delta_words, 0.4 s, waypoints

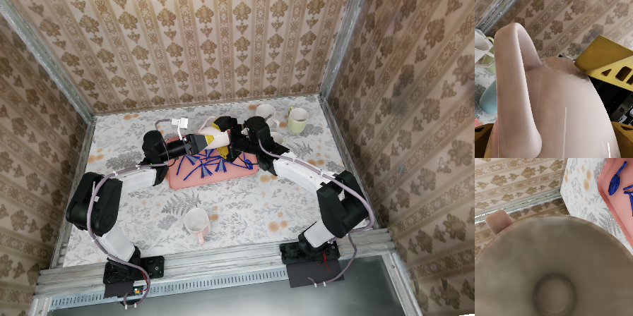R -83 719 545, -84 29 46, 13 93 -34, 92. L -109 720 540, 94 -4 35, 20 -77 -61, 75. Camera 961, -2 84 54, 100 2 0

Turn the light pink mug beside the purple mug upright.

R right 1 down 1 away 6 cw 2 tipleft 1 open 1 L close 41
